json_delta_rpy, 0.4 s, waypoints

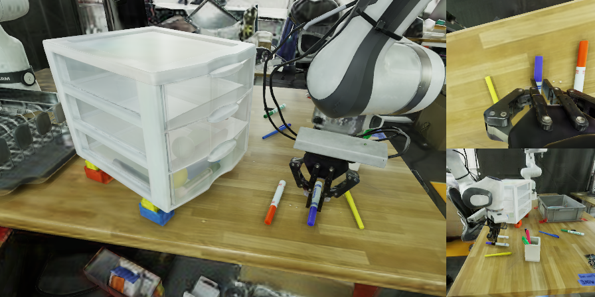R 457 151 24, -12 13 -98, 77 64 0, 13. Camera 182 519 415, 75 -39 -54, -45 -89 3

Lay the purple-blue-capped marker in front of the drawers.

{"arm": {"position": {"x": -2.2, "y": -0.5, "z": -0.1}, "rotation": {"roll": 0.1, "pitch": -0.3, "yaw": -0.3}, "grip": 0.01}}
